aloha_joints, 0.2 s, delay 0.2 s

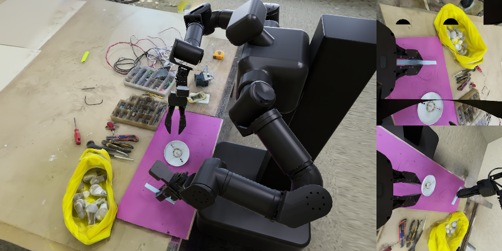R joints -80 -27 92 -122 -56 53 17, 293 140 125, -6 54 -84, 94 30 13, 34. L joints 65 39 61 -144 54 62 -15, 255 418 88, 49 -13 -86, -25 -97 0, 15. Camera 30 816 995, 19 -63 -75, -96 -29 0
[1.128, 0.688, 1.060, -2.508, 0.949, 1.073, -0.270, 0.14, -1.395, -0.464, 1.608, -2.135, -0.975, 0.917, 0.301, 0.32]

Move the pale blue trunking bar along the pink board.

[1.128, 0.688, 1.060, -2.508, 0.949, 1.073, -0.270, 0.00, -1.507, -0.479, 1.778, -2.192, -0.674, 0.726, 0.458, 0.35]
